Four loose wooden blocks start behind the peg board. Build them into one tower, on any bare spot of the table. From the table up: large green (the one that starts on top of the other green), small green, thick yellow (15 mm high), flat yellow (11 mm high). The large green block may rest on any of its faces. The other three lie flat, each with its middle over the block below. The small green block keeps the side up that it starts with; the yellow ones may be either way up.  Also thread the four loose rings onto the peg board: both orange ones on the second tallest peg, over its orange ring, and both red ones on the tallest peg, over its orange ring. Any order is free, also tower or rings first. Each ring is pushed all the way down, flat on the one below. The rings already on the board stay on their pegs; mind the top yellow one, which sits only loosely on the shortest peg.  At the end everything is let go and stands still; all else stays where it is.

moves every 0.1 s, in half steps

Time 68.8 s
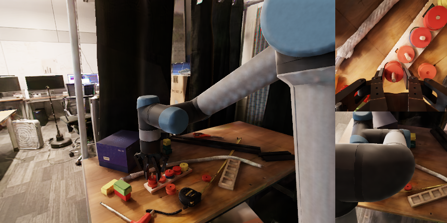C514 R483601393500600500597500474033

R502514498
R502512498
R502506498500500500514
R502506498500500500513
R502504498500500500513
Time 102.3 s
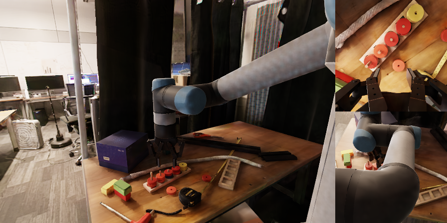C514 R497587391500600500599500487046

R513578483500476500500
R521624469500460500500
R523612469500464500500
R515560481500480500500
R504518494
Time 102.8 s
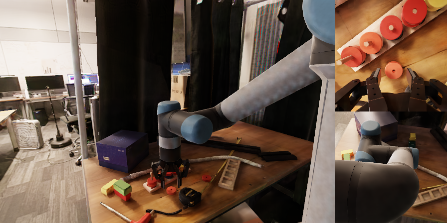C514 R500605386500600500600500508046

hold
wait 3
R500512498
R500522498
R500522498
R500514500
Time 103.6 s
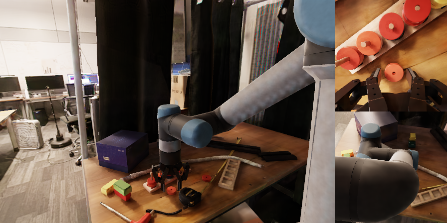C514 R500609386500600500600500508046

R500506500
hold
hold
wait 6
R500498500500500500495
R500498500500500500495
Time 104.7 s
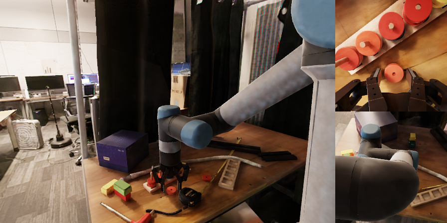C514 R500609386500600500600500508043

R500498500500500500460
R500496500500500500460
R500496500500500500460
R500492500500500500467
R498496502502500500467
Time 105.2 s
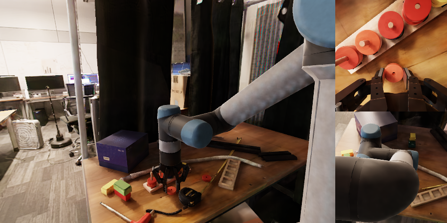C514 R500609385500600499600500508033

R500494500502500500467
hold
R500496502
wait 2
R498486502
R498476502
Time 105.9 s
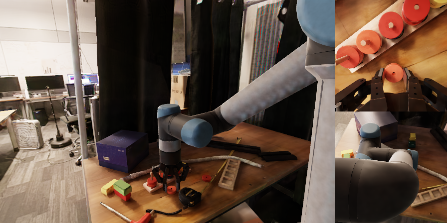C514 R500608385500600500600500508033

R496460506500514500490
R494452510500526500490
R491440516500536500490
R489434518500536502490
R487436517500536502490
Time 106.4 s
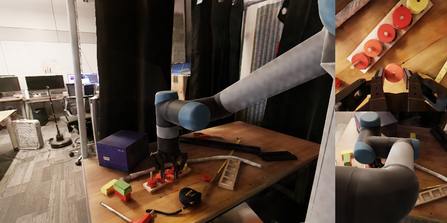C514 R499597387500600500599499489033

R487442517502536500490
R489456516502536500490
R491464512500536500490
R496480506500522502490
R498488504500510500490
